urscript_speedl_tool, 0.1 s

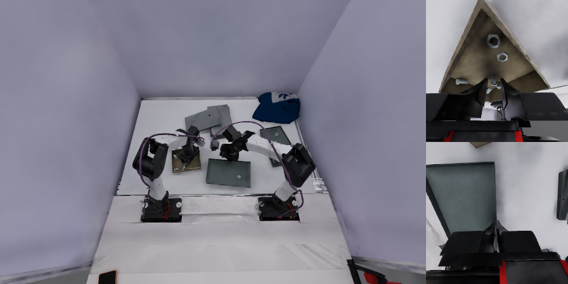R 91 895 400, -40 92 1, 11 4 99, 2. L -161 950 407, -1 100 -1, 81 0 -59, 34. Camera 969, 0 87 50, 100 0 0

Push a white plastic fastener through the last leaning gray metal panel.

speedl(in_tool([-0.104, 0.008, -0.052, -0.21, -0.07, -0.02]), a=5) # right
rq_move(255) # right
speedl(in_tool([0.000, 0.000, 0.000, 0.00, 0.00, 0.00]), a=5) # left
rq_move(161) # left
